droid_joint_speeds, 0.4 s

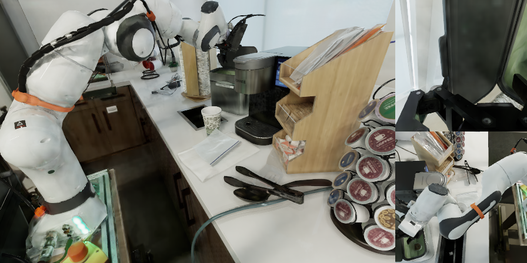R joints 11 42 20 -69 7 157 -104, 826 393 588, 58 51 -64, -62 -23 -75, 88. Camera 199 -551 762, 34 80 -49, 90 -43 -10

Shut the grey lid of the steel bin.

[-0.07, -0.12, 0.05, -0.19, 0.04, 0.07, -0.03, 0.01]
